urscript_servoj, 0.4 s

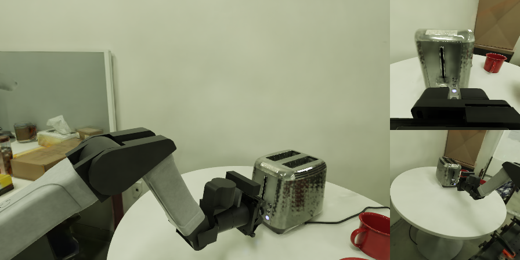R joints -5 155 91 54 4 1, 652 -65 44, 98 -15 -16, -15 -99 0, 0. Camera 149 -325 445, 66 70 -25, 73 -68 1
servoj([-0.0834, 2.7018, 1.5934, 0.9437, 0.0647, 0.0133])
rq_move(255)

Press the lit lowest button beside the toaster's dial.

servoj([-0.0835, 2.7427, 1.6824, 0.8964, 0.0719, 0.0146])
